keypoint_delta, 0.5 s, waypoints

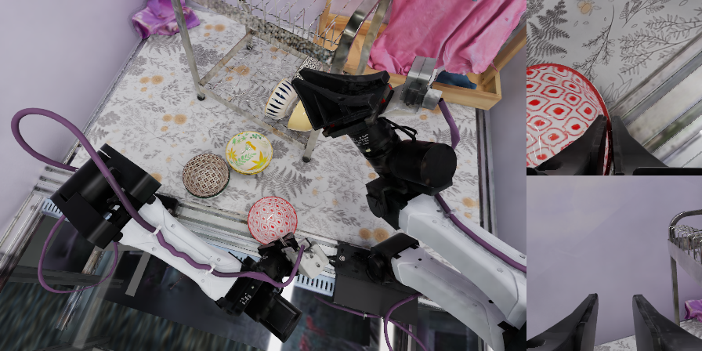R 64 318 298, -65 -58 49, 52 13 85, 24. L 64 644 133, 62 36 70, 59 38 -72, 4. Camera 705, 0 91 41, 100 0 0

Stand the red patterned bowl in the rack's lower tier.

R500500500502501504498500496 L497471501496500503502503497
